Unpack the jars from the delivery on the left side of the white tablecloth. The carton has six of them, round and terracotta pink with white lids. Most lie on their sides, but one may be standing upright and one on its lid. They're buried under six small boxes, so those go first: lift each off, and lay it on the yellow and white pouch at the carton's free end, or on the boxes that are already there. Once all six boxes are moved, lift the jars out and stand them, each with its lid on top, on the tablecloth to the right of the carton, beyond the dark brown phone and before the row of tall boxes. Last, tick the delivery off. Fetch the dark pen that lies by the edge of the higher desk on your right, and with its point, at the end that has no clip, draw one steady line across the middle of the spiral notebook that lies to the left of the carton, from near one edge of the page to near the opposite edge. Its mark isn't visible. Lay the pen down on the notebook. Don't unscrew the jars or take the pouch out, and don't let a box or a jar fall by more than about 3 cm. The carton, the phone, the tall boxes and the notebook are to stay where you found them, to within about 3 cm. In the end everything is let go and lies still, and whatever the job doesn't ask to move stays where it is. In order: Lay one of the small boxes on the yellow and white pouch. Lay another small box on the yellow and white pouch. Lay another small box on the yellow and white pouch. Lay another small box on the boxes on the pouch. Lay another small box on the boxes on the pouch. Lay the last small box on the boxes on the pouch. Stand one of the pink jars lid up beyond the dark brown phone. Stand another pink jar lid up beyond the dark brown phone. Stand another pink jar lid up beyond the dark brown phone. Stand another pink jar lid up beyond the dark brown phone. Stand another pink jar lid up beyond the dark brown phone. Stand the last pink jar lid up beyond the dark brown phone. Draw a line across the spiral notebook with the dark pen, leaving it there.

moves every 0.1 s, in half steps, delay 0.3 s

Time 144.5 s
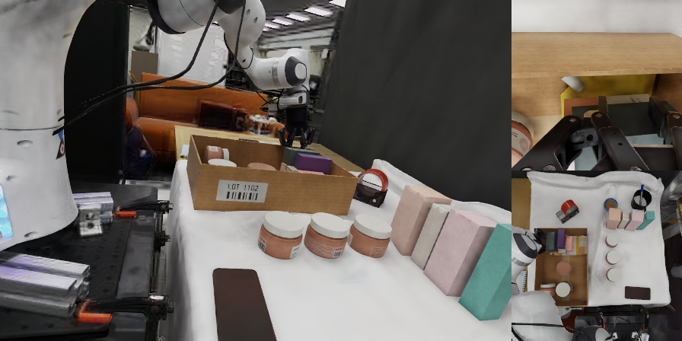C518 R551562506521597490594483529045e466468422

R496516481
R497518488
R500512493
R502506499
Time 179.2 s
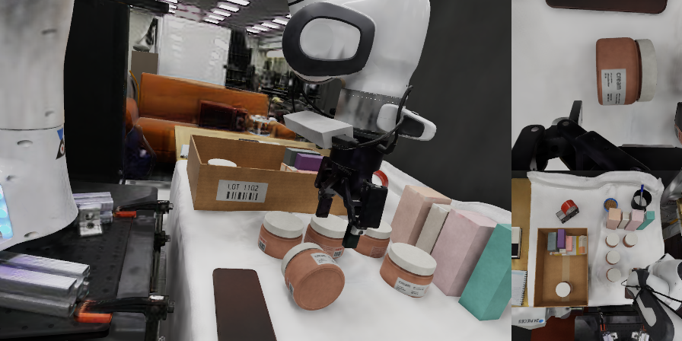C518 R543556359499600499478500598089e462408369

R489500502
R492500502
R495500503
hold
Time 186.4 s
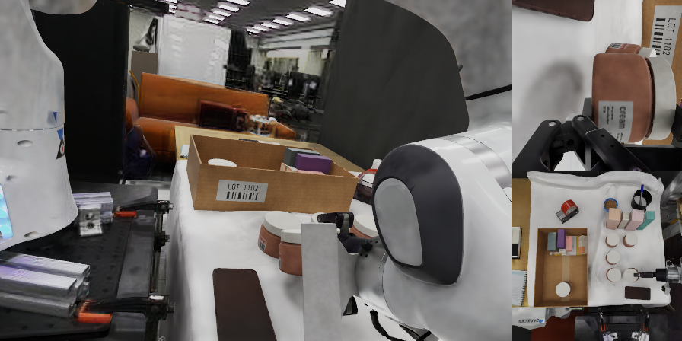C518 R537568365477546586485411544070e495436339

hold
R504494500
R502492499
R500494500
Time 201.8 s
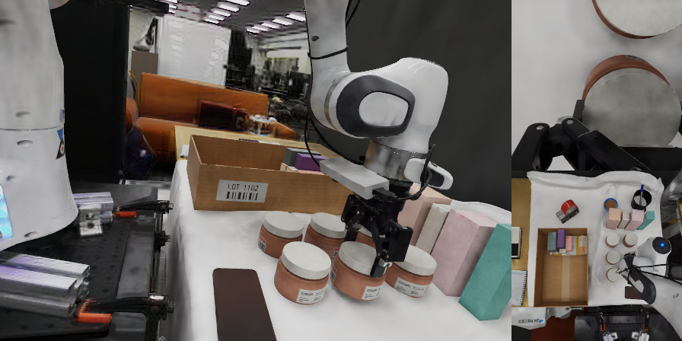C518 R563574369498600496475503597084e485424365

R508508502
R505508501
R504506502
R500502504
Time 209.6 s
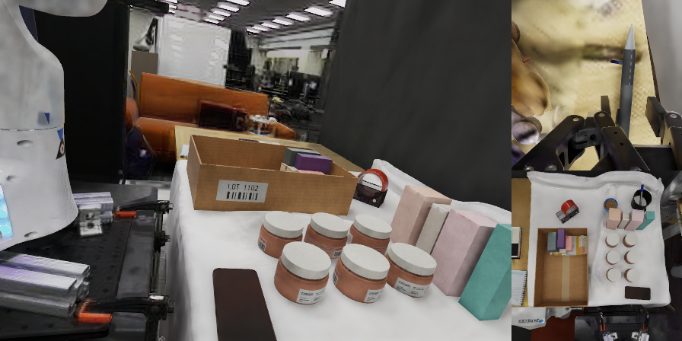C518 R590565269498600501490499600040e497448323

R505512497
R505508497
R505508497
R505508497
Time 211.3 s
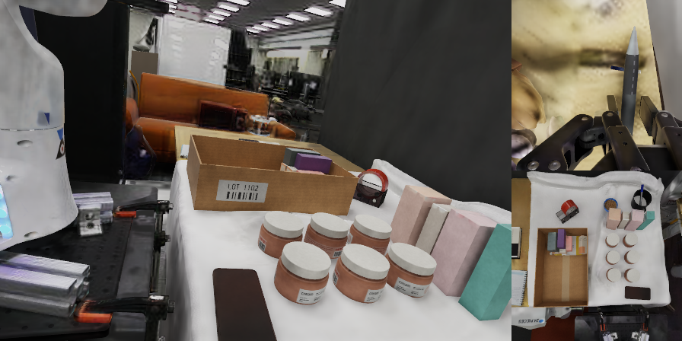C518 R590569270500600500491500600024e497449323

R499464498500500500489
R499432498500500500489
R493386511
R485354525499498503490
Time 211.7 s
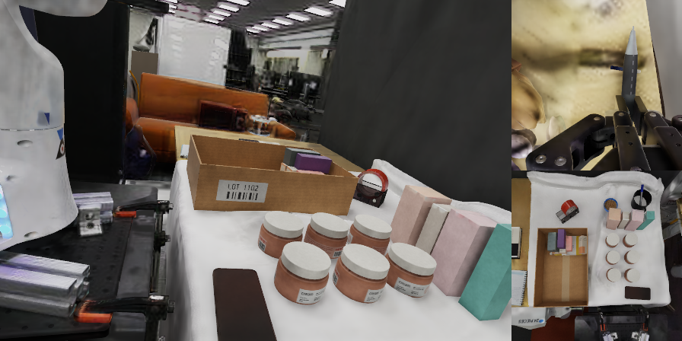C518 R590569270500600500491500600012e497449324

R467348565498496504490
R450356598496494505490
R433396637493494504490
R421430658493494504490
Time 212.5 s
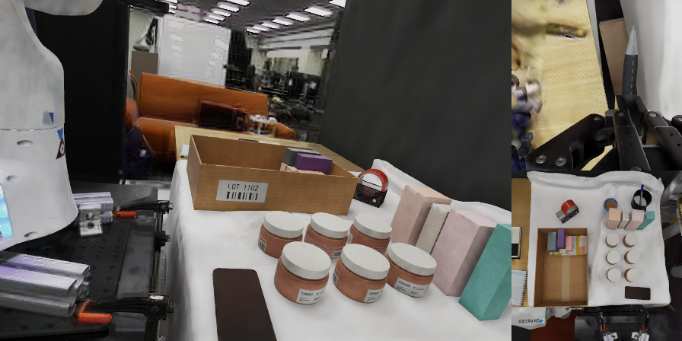C518 R590540290504600499485501599012e487427335

R421474655488496496490
R425472653488496496490
R427470654490496495490
R432470654490496495490
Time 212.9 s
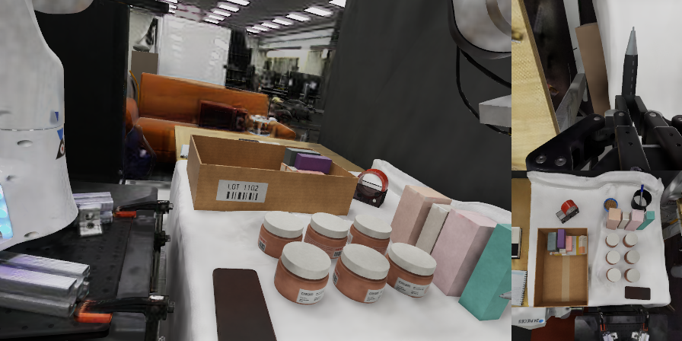C518 R583538317505600496481505598012e478416346

R435470654490494495490
R438472652490494495490
R440472651491496494490
R443472649490496492490
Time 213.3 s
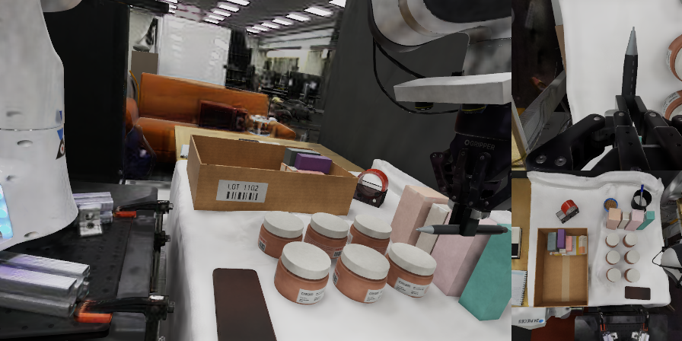C518 R576536339506600492477509597012e470410352

R445472648490496492490
R447474647490496492490
R446474645492494491490
R444476644492494491490
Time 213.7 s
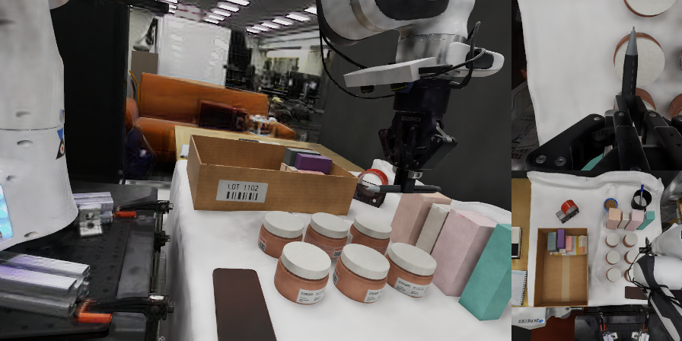C518 R567533368509599489472513595012e462406358

R440476640494494490490
R437476639494494490490
R435476635494492487490
R432476635496492486490
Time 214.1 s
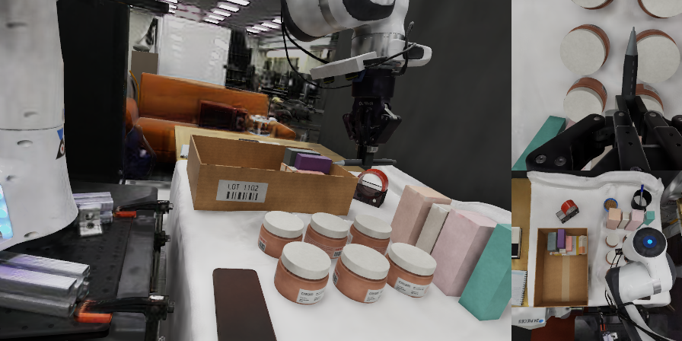C518 R560531394514598488468516593012e457405363

R430478631497492483490
R428478632500492481490
R428480632502490480490
R427482633505490478490
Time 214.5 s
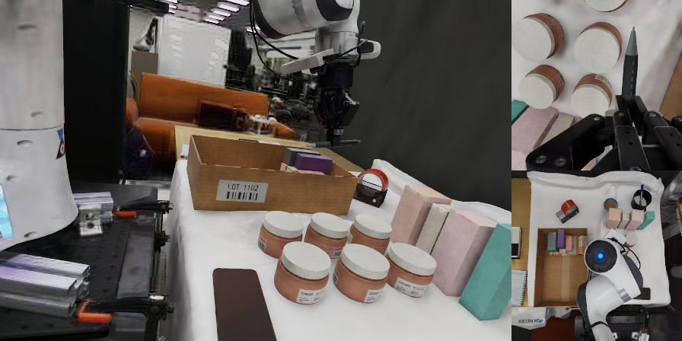C518 R550529419520597490463517591012e454404368

R426484632507488477490
R424486633509488476490
R421488632511486475490
R419492633512486474490
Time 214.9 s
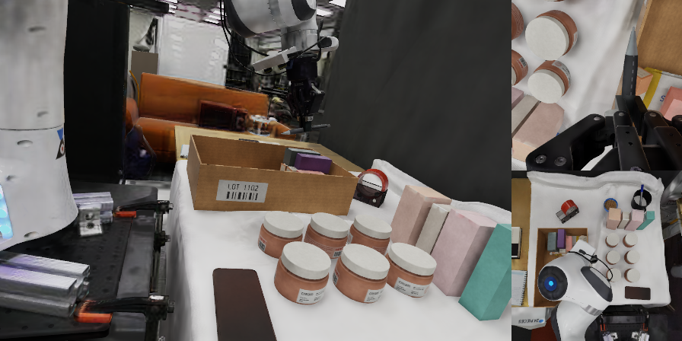C518 R538528442529596494458519589012e451404372

R418498634515486475490
R416500635517484474490
R415502638518484472490
R417500641518484472490
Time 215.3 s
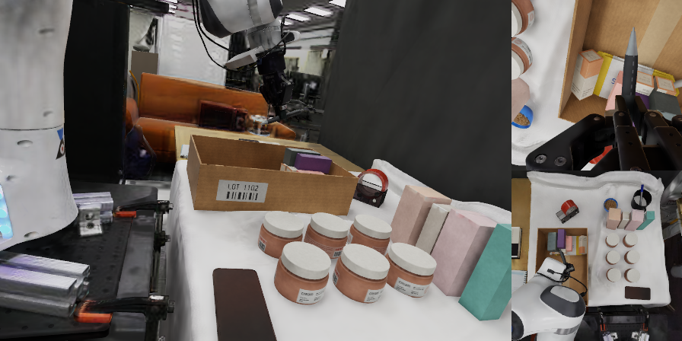C518 R524525463540592502452519585012e447404376

R415500645520482471490
R413500646522482470490
R413502646524482469490
R415502645524484469490
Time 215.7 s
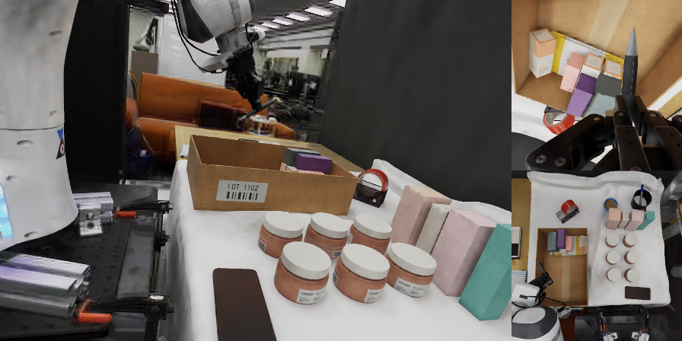C518 R509525480549586513446519582012e445406380

R417500649522484468490
R416498651522482468490
R414502655525482468490
R412506656526482470490
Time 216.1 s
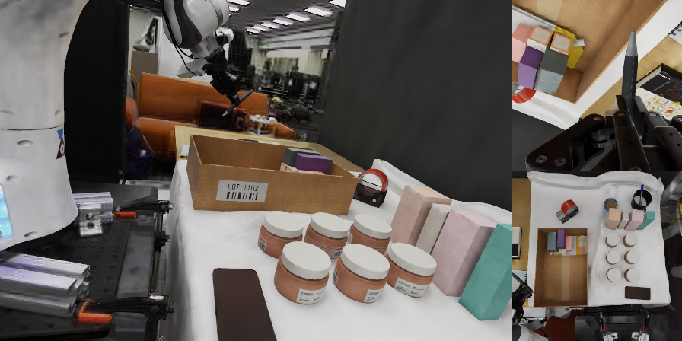C518 R491526502558576530438518576012e442409390

R414528651529480475490
R413546649531478479490
R421578637534478486490
R427602626535476493490
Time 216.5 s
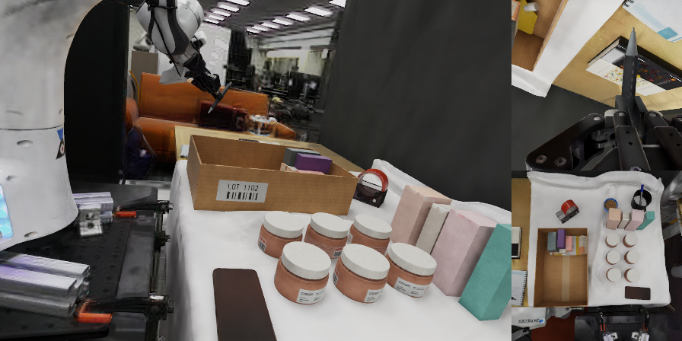C518 R474526522564563545432520570012e439416401

R436624611538476500490
R444636600538478505490
R457622583533482508490
R465604573527484507490
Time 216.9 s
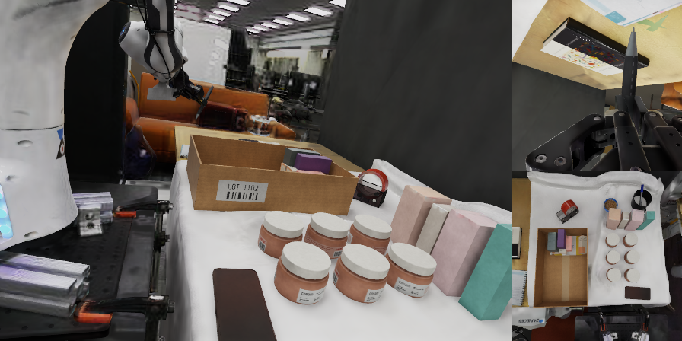C518 R461535537561553559425516564012e436425411

R479560557521490504490
R490524546515494502490
R496498535513496502490
R498488527512498500490
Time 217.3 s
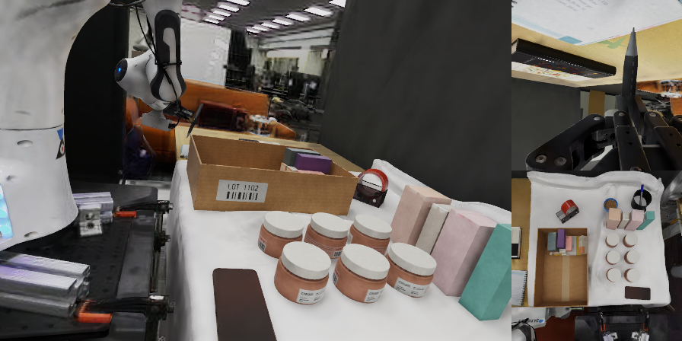C518 R452556547552546573417504556012e437441423

R499488522509498499490
R499492517509498499490
R499496514506498499490
R501502509
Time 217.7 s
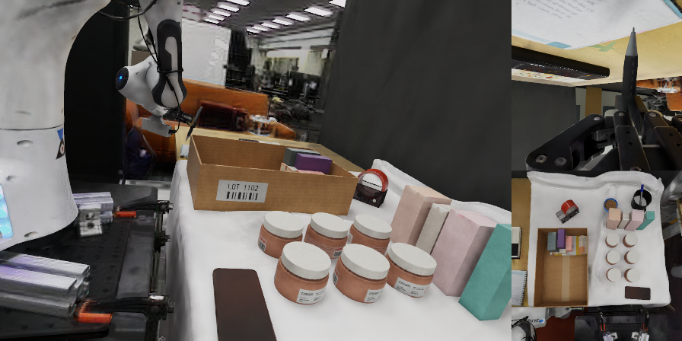C518 R452559550550544575417501555012e437446425

R500504504
hold
hold
hold
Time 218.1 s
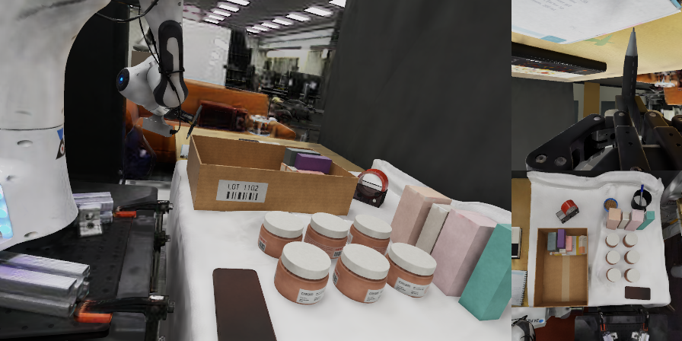C518 R452558551550541576416500554012e437446425

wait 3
R503518501
R502536503
R504552507
R506562510
R507556515
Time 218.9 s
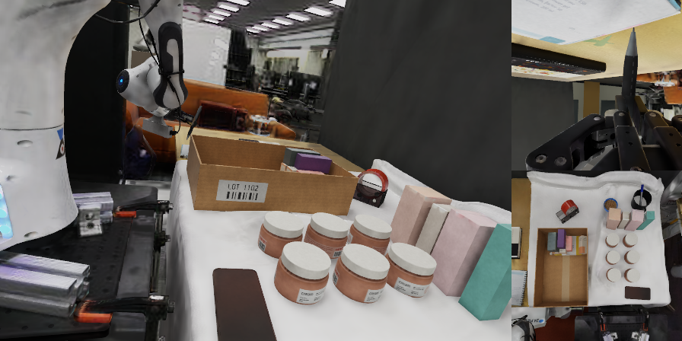C518 R451559552550541576416500554012e437448426

R508546516
R510534520
R511528522
R507522515
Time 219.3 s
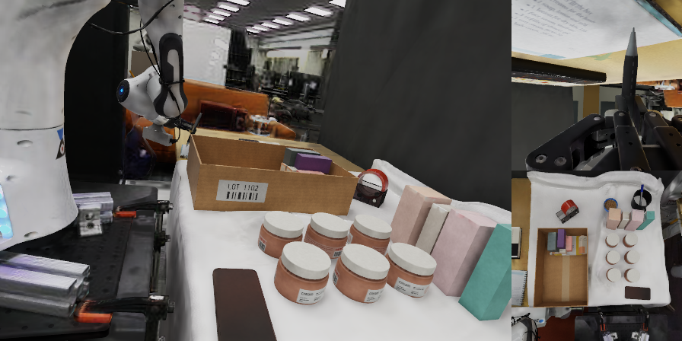C518 R452566552550541576416501554012e437453428

R505520509
R504520502
R503518501
R502518499
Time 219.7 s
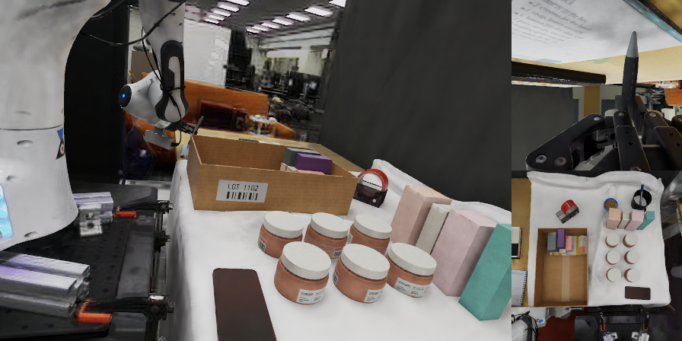C518 R453568555550540577416500555012e437457429

R501518497
R500516496
R500514496
R499514494
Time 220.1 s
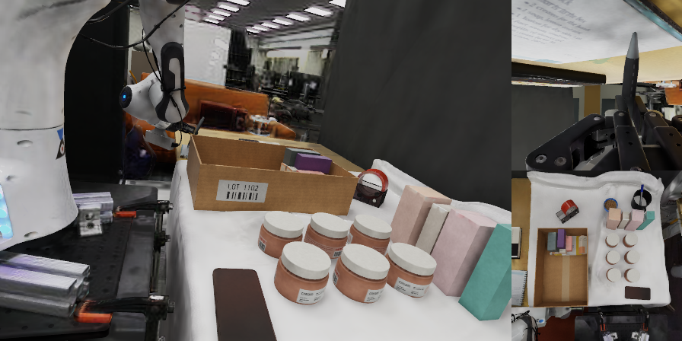C518 R453569556550540577416500555012e437458429

R498512492
R498512492
R497512490
R497512490
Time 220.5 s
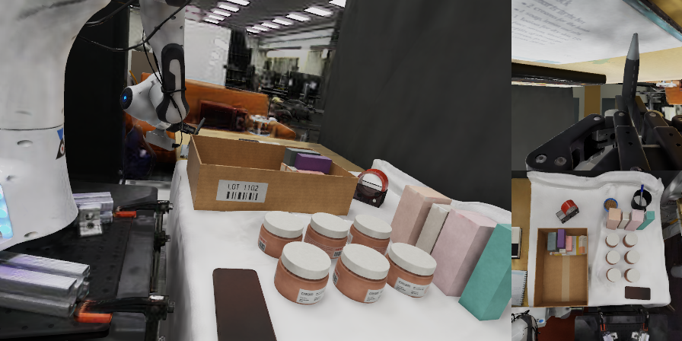C518 R454569556550539577416500555012e437459429

R497512490
R497512490
R497512490
R510512494
R523510495
R537510499
R547508500
R555506502
R556500503
R554494507
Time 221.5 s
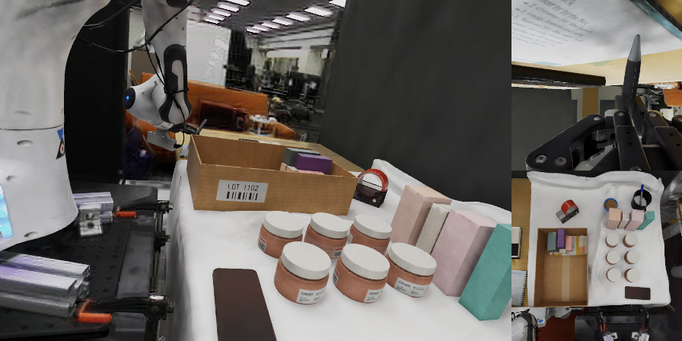C518 R455570556549541577416500554012e438459429

R551488511
R550482514
R550478517
R551476518
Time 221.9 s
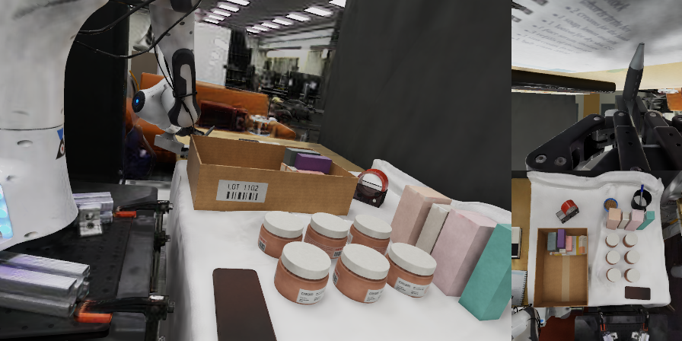C518 R463573556549542576416500554012e442461429

R551474518
R550474521
R550472521
R550472521
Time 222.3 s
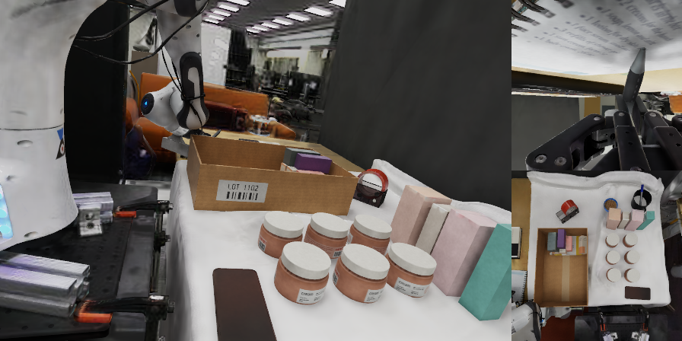C518 R468574556549543576416500554012e444463429

R549472519
R549472519e528506492
R549470519e528508492
R549470519
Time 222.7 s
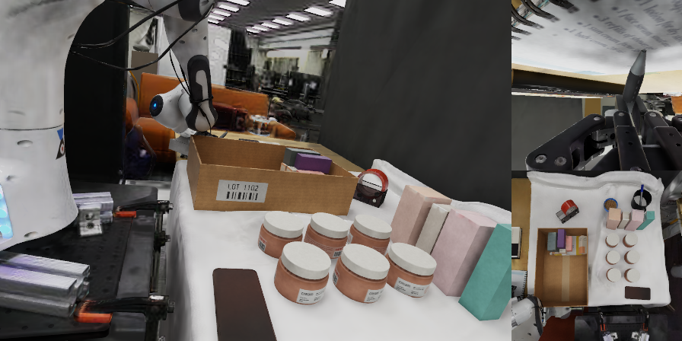C518 R476575557549543575416500554012e447465429

R547470520
R547470523
R545470524
R547470523
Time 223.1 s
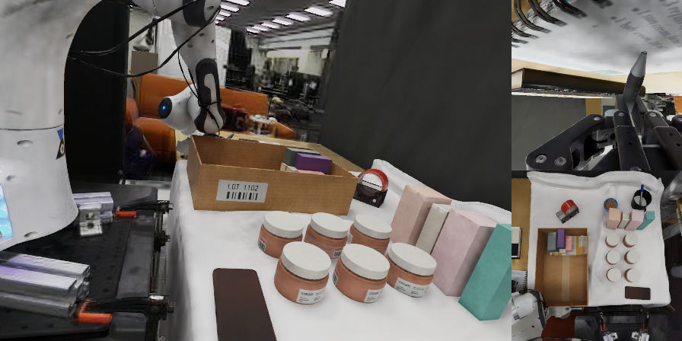C518 R483575557549543576416500555012e451467428

R547470523
R548468522
R548468522
R550468521
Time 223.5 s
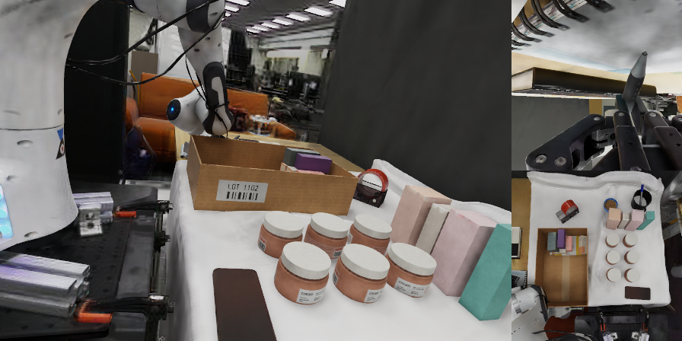C518 R489575558549543576416500555012e454470427

R550468521
R548468522
R548468522
R537468522504500495490
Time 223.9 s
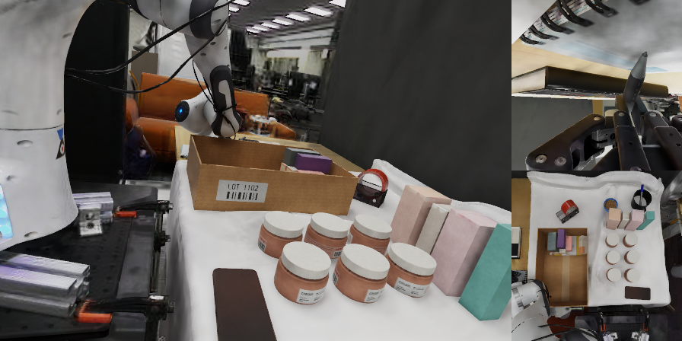C518 R495576558549543575416500555012e456472427

R524468520504500495490
R512466521504498495490
R507466519505498497490
R506466517505500497490
